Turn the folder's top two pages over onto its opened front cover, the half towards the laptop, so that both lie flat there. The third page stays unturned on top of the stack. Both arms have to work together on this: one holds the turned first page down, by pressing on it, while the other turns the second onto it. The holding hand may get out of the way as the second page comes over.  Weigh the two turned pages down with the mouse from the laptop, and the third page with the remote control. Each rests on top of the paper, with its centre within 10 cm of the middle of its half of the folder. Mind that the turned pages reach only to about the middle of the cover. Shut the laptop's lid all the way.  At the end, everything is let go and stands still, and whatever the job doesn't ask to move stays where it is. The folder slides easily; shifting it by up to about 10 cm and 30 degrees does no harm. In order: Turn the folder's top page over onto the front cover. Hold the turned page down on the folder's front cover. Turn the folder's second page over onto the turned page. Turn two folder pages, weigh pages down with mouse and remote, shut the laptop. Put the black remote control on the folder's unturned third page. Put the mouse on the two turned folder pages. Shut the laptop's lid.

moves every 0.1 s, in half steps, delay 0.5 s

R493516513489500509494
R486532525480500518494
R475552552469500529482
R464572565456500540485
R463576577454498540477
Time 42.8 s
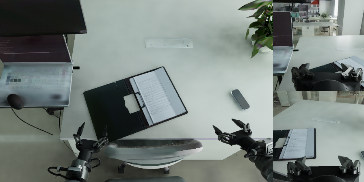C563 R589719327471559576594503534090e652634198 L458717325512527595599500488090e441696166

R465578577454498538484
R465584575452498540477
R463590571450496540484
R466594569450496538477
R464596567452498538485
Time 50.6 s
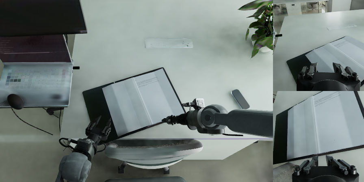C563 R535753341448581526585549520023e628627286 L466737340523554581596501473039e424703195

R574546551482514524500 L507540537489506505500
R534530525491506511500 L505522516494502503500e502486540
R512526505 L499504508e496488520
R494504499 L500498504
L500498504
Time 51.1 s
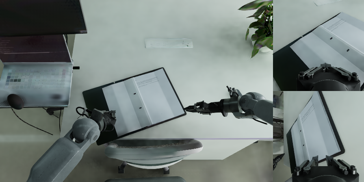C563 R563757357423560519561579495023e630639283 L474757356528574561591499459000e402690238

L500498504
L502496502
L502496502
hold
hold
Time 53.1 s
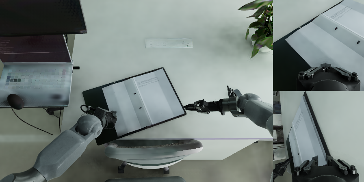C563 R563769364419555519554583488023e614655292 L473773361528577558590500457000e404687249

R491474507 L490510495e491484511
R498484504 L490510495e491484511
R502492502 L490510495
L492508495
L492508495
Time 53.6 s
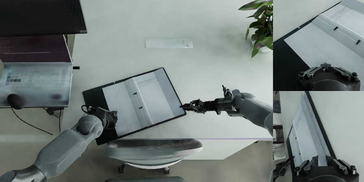C563 R558768364419556518554583488023e613654293 L474774361528576558590499457000e404685252

L492508495
L492508495
L492508495
L492508495
L492508495
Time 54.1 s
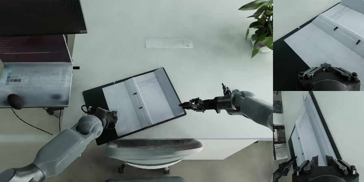C563 R557766364419555519554583488023e614651293 L474774362528576559590499457000e403684253

L492508495
L492508495
L492508495
L492508495
R490492495511494493500 L492508495
R483486490521486486500 L492508495
R473472485530480483494 L492508495
R471470485534478477494 L492508495
R471470485530480481493 L492508495e493482513
R473470485526482484500 L492508495e490478517
R489484491515490491483 L492508495
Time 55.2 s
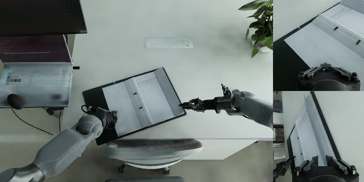C563 R556765364421558520558581495023e616648293 L474774362528576559590499457000e403683253

R494492495504498498485 L492508495
R504502498500500500493 L492508495
R491500493 L494508495
R493502493 L494508495
R493504493 L492508495
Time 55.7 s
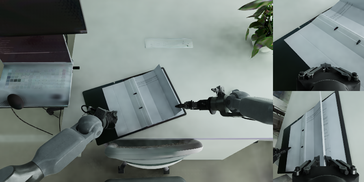C563 R550759361428565523569568525012e620634293 L474774362528576559590499457000e402681254

R479474488503500488500 L492508495
R467446483508500477500 L494508495
R438410474511496469500 L494508495
R425402469514496461500 L492508495
R403410461516496457500 L492508495
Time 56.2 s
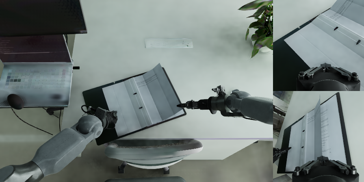C563 R551759362428565524569567526001e620631292 L474774362528576559590500457000e402681255

R393426458518496457500 L494508495e493482513
R378448451516494459500e395448545 L494508495e493480515
R376468450514494459500e370474554 L492508495
R370498448511494471500 L492508495
R370522448508494481500 L494508495
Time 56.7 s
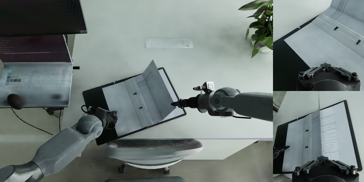C563 R540744358450580532586542530001e618614292 L474774362528576559590500457000e402681255

R388552456503496490500e408582544 L479486490
R397570458e436610536 L465464485
R434566472498502500516 L444432477
R461554482498502500512 L444402475e433426460
R492530481498500498509e510556505 L440404474e438422458
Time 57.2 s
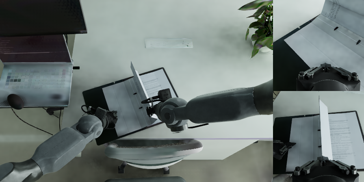C563 R512736348478588543594507533001e592605302 L474774362528576559590500457000e400678256

R506512476e530548501 L452416474
R514510457498504502506 L484452482
R517512445 L504476498
R517510451500500500505 L518488502
R515508465e522528496 L514490503
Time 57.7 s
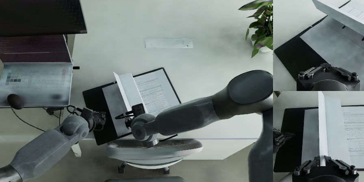C563 R494748340480588543593504536016e577621309 L459763355526577558591501458000e391669249

R513504487e520526498 L512490503
R506504497 L512490503e499488510
R505500509 L510494503e499488510
R505498509
R505498509
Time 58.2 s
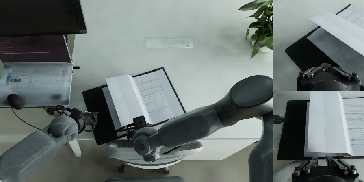C563 R496751328479588542593504536023e581628309 L453756352526577558591501458000e385661244

R505500509
R503500508
R503500506
hold
hold
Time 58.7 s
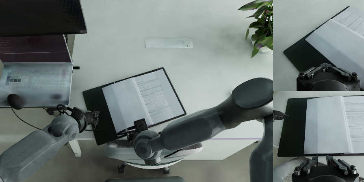C563 R496751326479588542593505536024e583631308 L455755353528577558590500457000e385660245

hold
R525490508 L491490505500496500514
R549480515 L485480509498494500507
R586464526502502500500 L470456521498486500510
R609454534 L457436530500480500505
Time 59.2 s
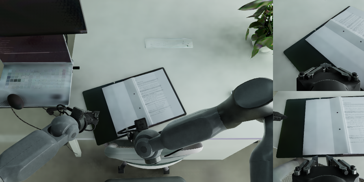C563 R497751327480588542594505535024e584630308 L455754353528577558590500457000e385660245

R625456538504502500500e623458449 L453426536502478500513
R627462542506504501500e622466439 L453426534500478500510
R629482536504504500506 L451430532500478498516e492468503
R629494538504504500506 L447432531500476500511e492466503
R633508536502504500510 L440446523498476502516
R633516536502504500507 L440454515498476500511
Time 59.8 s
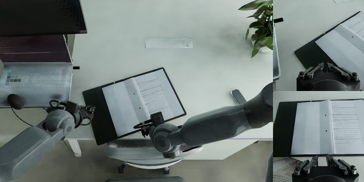C563 R514744332479588543593504536024e600623303 L447745357520578560595499469013e383657244

R637518539502504500510 L429462510500472500514
R635520537502504500507 L427468507500472500509
R637518541504506500510e563514425 L424480499498470500513
R635520539504504500507e555518431 L416486496498468500509e491478487
R635520537504506500510 L411494488498468500512e490478483
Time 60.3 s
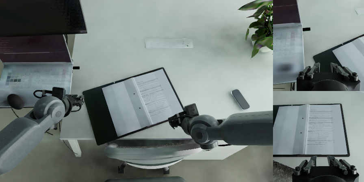C563 R544742341478586546593503537033e625617287 L433730363507579561600498491035e381651244

R635522537502506498507 L407500483498468500508
R633520536502504498510 L409506482498468500512
R633518538504502500507 L409506482498468500509
R633520536504502500510 L407506481498466500513
R635522537504504498507 L405504481498466502509
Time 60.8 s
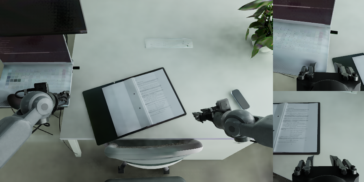C563 R575747350478585548593503537047e640619270 L413724363491580560598498518053e379647241

R633524534502504498510 L407504479498466500512
R634526532502502498507 L407504479498466500508
R633526534502500498510e495528514 L407504481496468500511
R632526532502500496507e490534523 L413506482496468500508
R602520527502502498507 L437502490500476500508
